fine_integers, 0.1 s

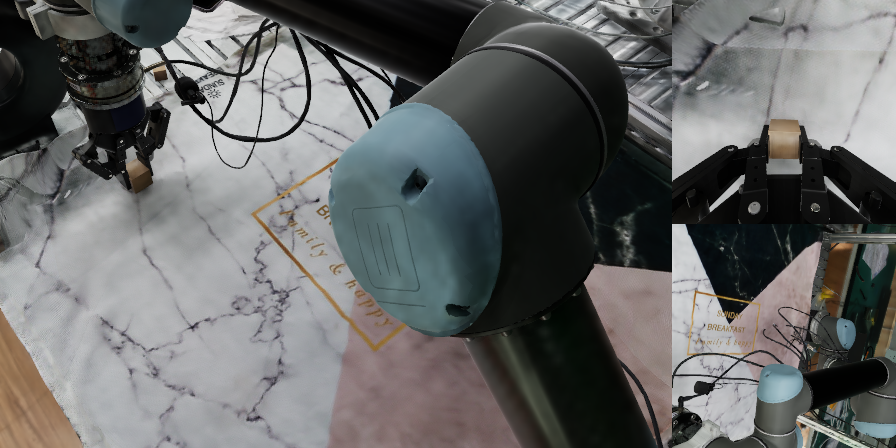R 760 200 20, 0 0 -100, 10 -100 0, 30. Camera 140 395 728, 43 -41 -81, -65 -76 4
76040,19977,2000,-31371,-1546,-25,2980

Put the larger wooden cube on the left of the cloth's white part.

76045,19959,2076,-31384,-1545,3,7085
